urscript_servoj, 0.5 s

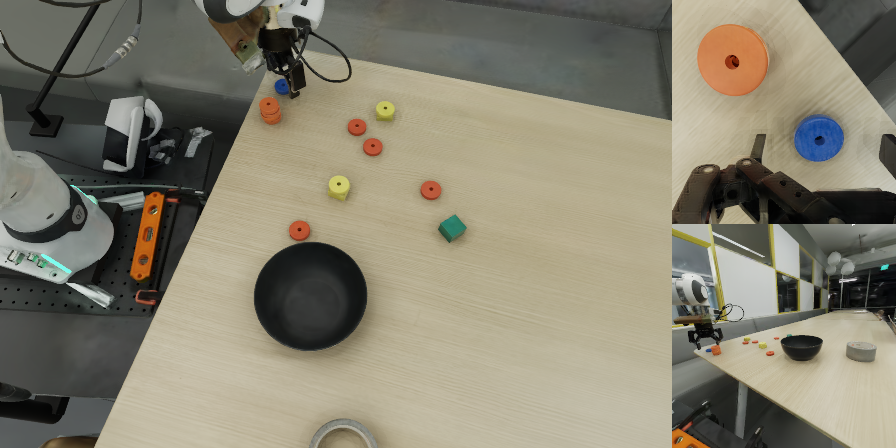R joints 27 8 16 -137 -4 145 8, 366 345 12, 0 0 -100, -62 79 0, 83. Camera 536 -342 731, -4 46 -89, 100 9 0
servoj([0.4683, 0.1338, 0.2799, -2.3936, -0.0773, 2.5366, 0.1367])
rq_move(2)

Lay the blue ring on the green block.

servoj([0.4681, 0.1278, 0.2801, -2.3994, -0.0772, 2.5368, 0.1368])
rq_move(191)
